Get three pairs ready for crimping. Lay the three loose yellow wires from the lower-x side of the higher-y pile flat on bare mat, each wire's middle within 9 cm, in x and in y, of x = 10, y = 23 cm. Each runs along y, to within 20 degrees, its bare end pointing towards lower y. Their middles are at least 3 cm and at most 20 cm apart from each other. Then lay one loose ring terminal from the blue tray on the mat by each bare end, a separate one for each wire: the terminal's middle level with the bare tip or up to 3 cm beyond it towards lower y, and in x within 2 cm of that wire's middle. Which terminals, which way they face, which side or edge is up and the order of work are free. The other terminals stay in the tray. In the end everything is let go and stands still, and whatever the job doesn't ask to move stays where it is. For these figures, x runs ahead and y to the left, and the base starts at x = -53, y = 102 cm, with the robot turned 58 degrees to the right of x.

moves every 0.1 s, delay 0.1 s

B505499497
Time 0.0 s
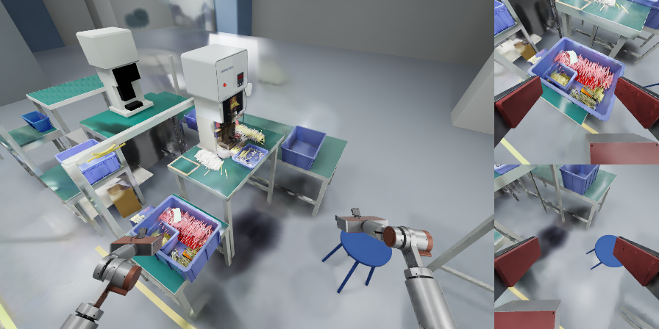C541 R609703394503570571600497500084e611660258 L398712377501568573600499500085e391663240 E500541

R502501498 L500498501 B510499495
R502501498 L499498501 B515498493
B518497491
R501501499 B520497490
R501501499 B520497490
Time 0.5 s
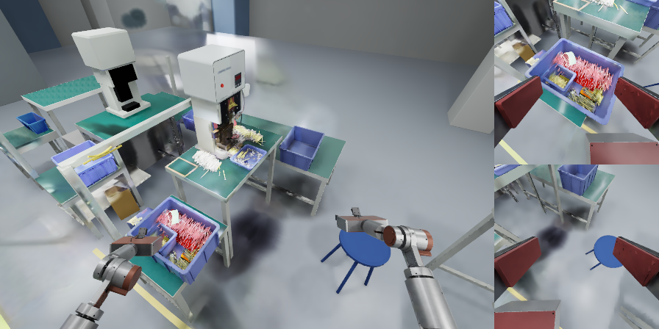C541 R614698392503570571600497499084e615656257 L402708378501568573600499499085e394659240 E500541

B520497490
B520497490
B520497490
B520497490
B520496490
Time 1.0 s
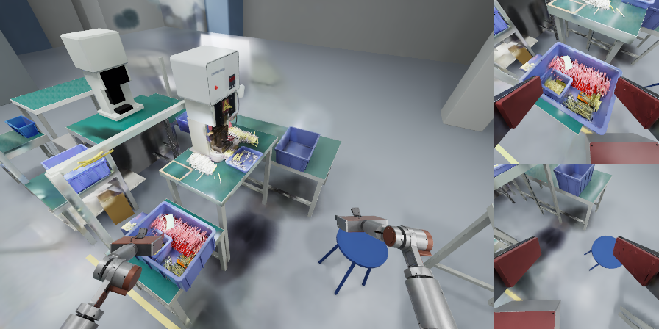C541 R611699388503570571600497499084e612656253 L400709374502568573600499498085e392659236 E500541

B520496490
B520496490
B521497490
B521497490
B521497490
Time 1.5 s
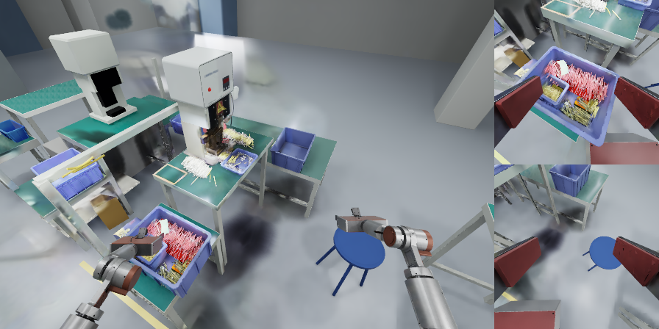C540 R608694392503570571600497499084e609651256 L397703377501568573600499499085e389653239 E500541

B520497490
B520497490
B520497490
B520497490
B520496490
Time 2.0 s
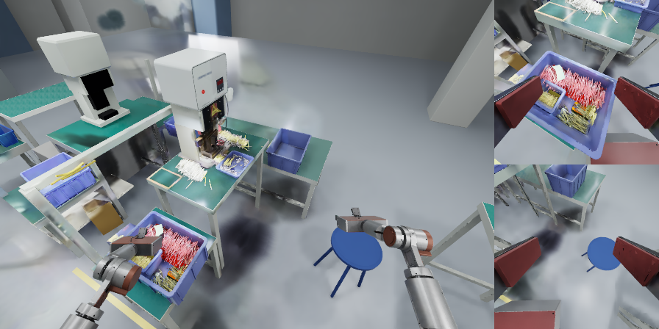C541 R609698393503570571600497499084e610655258 L398708378501568573600499499085e390658240 E500541

B520496490
B520496490
B520497490
B521497490
B521497490
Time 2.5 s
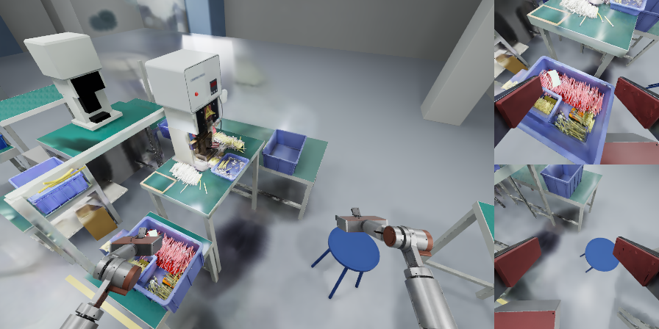C542 R614704389503570571600497499084e616661254 L403713373501568573600499499085e396664235 E500541

B521497490
B520497490
B520497490
B520497490
B520497490
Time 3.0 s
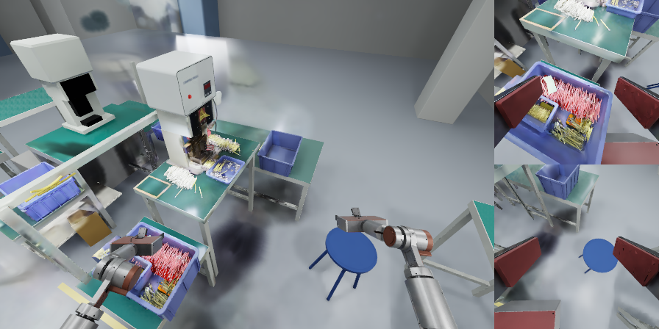C541 R616699394503570571600497499084e618656259 L405709378501568573600499499085e398659241 E500541

B520497490
B520497490
B520497490
B520497490
B521496490
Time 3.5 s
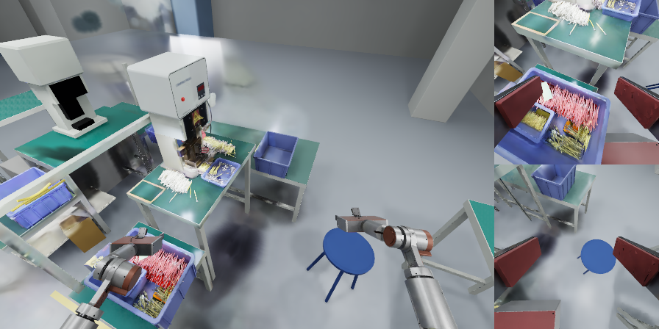C541 R612699388503570571600497499084e613657253 L401709373501568573600499499085e393659235 E500541

B521496490
B521496490
B520497490
B520497490
B520497490
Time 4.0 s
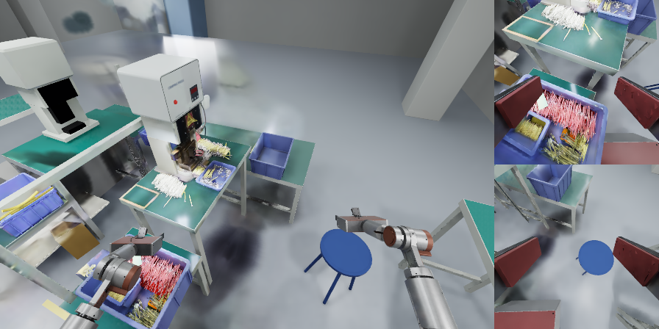C541 R611701390503570571600497499084e612658254 L399710375501568573600499499085e392661237 E500541

B520497490
B520497490
B520497490
B520497490
B521497490
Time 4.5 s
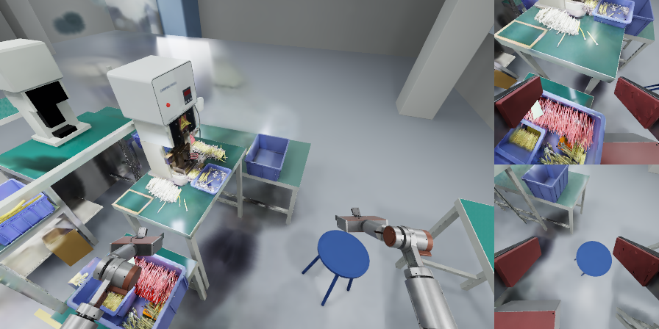C541 R611698390503570571600497499084e612655254 L399707375501568573600499499085e391658237 E500541

B521497490
B521497490
B521497490
B520497490
B520497489
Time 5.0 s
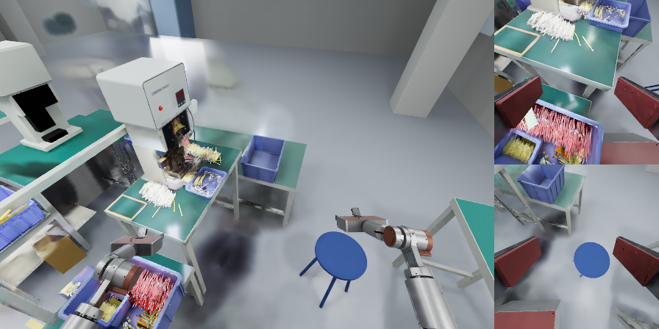C541 R614696391502570571600497500084e617653256 L403706374500568573600499500085e397656236 E500541

B520497490
B520497490
B520497490
B520497490
B520497490
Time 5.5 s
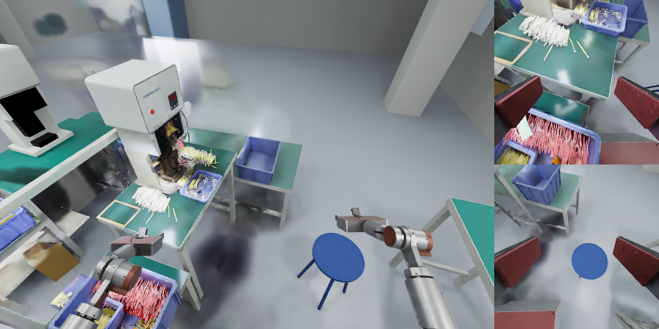C541 R612700391503570571600497499084e613657256 L400709377501568573600499499085e392660239 E500541

B520497490
B521497490
B521497490
B521497490
B520497490
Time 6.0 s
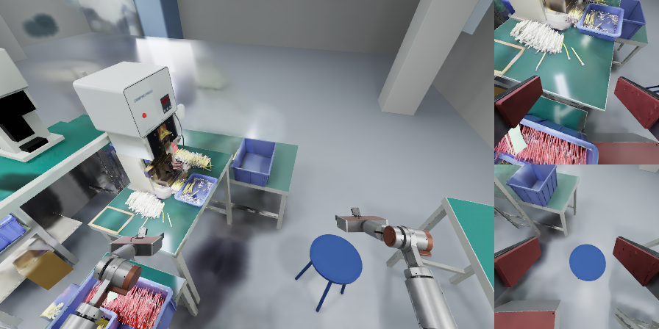C541 R614698390502570571600497500084e616655254 L402708373501568573600499500085e396658235 E500541

B520497490
B520497490
B520497490
B521497490
B521497490
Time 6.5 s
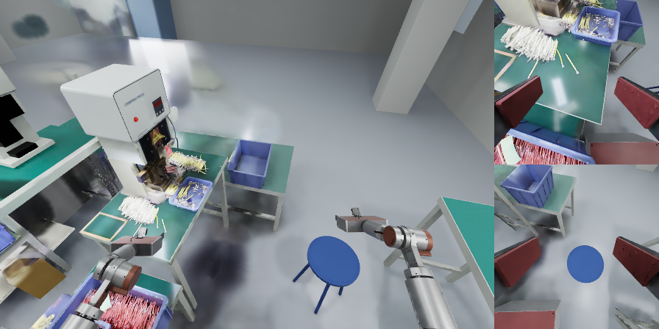C541 R611699390504570571600497498084e611656255 L400709377502568573600499498085e391659240 E500541

B521497490
B520497490
B520497490
B520497490
B520497490
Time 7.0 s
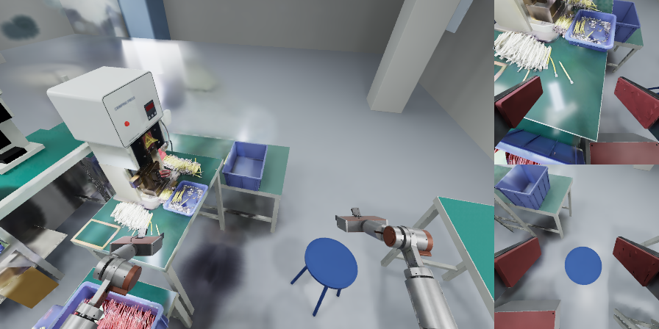C541 R614697394503570571600497499084e616654259 L403707379501568573600499499085e395657241 E500541

B520497490
B520497490
B520498490
B521498490
B521498489
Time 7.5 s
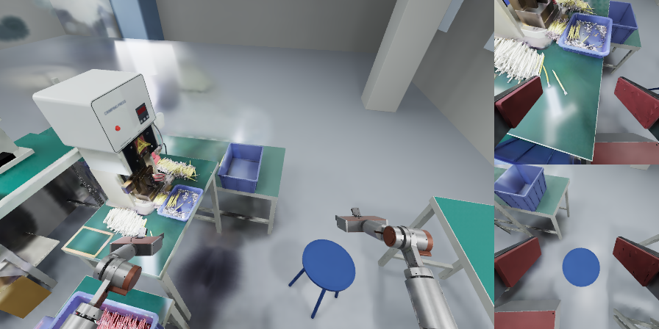C541 R611698391503570571600497499084e613655256 L400708376501568573600499499085e392658238 E500541

B521497490
B521497490
B520497490
B520497490
B520497490
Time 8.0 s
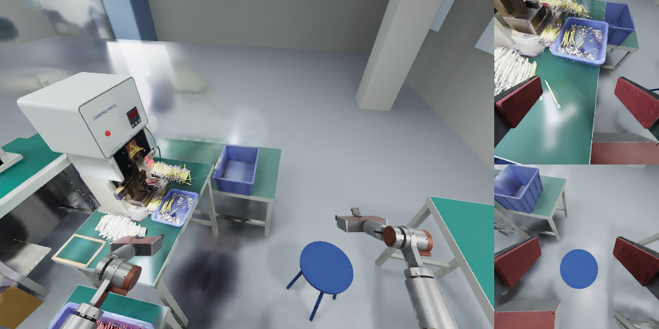C541 R611697390503570571600497499084e613654255 L400707375501568573600499499085e392657237 E500541

B520497490
B520497490
B520497490
B520497490
B521497490
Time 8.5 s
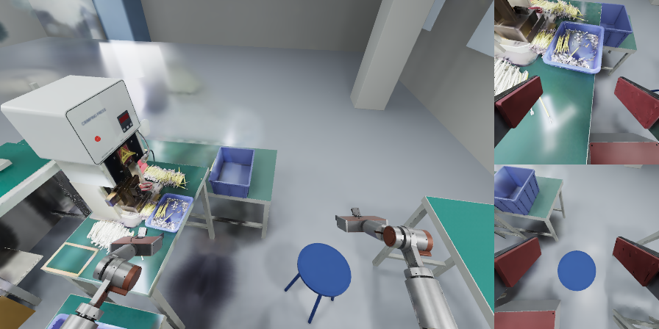C542 R612700383503570571600497500084e614658248 L400710367501568573600499499085e394660229 E500541

B521498489
B521498490
B520498490
B520497490
B520497490
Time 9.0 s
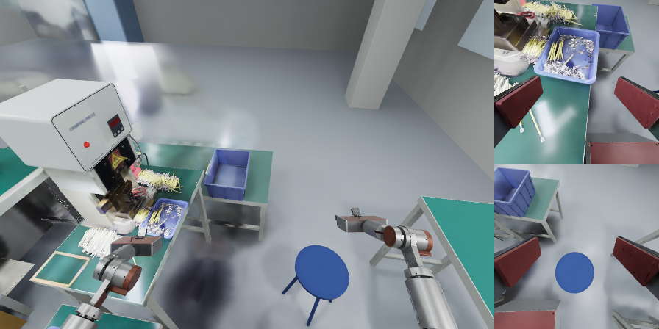C541 R611700392503570571600497498084e611657256 L399709378502568573600499498085e391660240 E500541

B520497490
B521497490
B521497490
B521497490
B520498490
